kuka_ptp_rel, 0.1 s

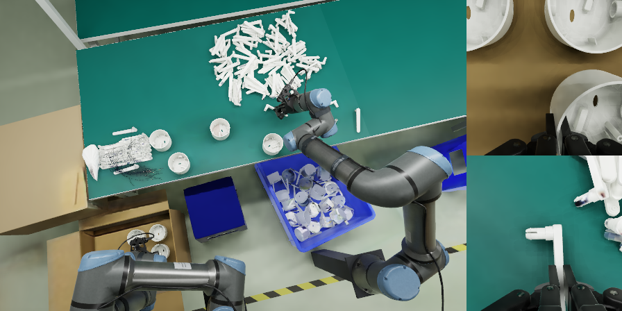R joints -71 -137 -83 -23 104 -26, 794 -108 30, 34 36 -87, 73 -68 0, 7. L joints -17 -155 -122 3 89 70, 255 663 -305, 0 -7 -100, 3 -100 7, 5. Camera 287 215 1231, 26 -6 -96, -21 -98 0

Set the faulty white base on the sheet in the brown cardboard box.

R: GRIP(0.0)
L: PTP_REL {A1 -0.04, A2 -0.56, A3 0.38, A4 0.19, A5 -0.01, A6 -0.14}
L: GRIP(0.5)
